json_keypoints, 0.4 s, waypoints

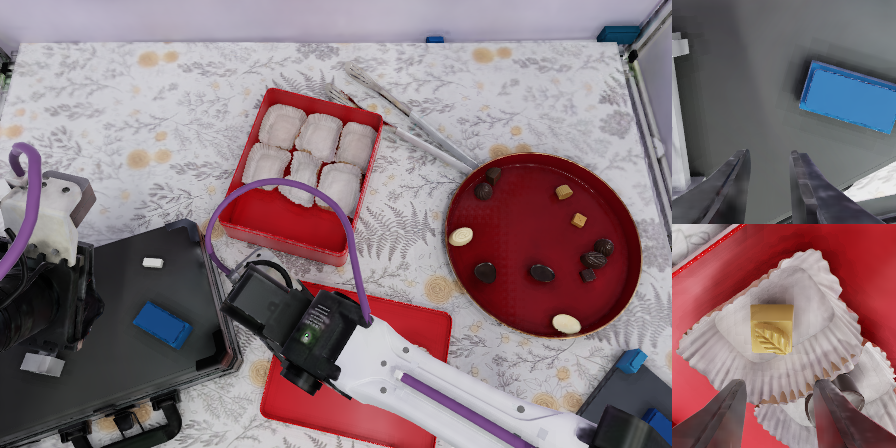R 223 24 61, 21 17 -96, 66 -75 1, 32. L 259 256 229, 51 -13 -85, -25 -97 -1, 17. Camera 146 -1 755, 34 -2 -94, -3 -100 1
{"right": {"points": [198.0, 3.6, 176.1, 205.3, 44.0, 60.3, 240.1, 4.7, 60.8]}, "left": {"points": [197.9, 271.0, 331.2, 254.6, 238.0, 229.1, 263.9, 273.6, 229.4]}}

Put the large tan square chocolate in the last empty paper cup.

{"right": {"points": [208.8, -69.5, 216.1, 217.1, -27.7, 100.9, 251.3, -66.3, 101.0]}, "left": {"points": [197.7, 270.8, 331.5, 254.3, 237.2, 229.4, 263.7, 273.4, 229.6]}}
